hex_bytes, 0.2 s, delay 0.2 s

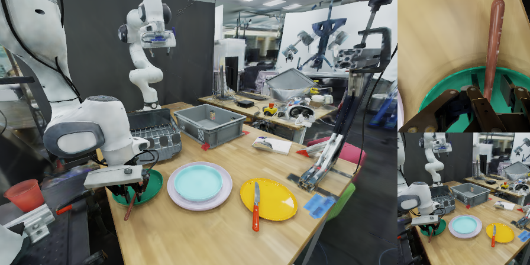R -242 423 394, 0 100 0, -99 0 -13, 32. Camera 447, -2 43 90, 100 5 0

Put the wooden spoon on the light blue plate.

7FE7F781A800800800FF9
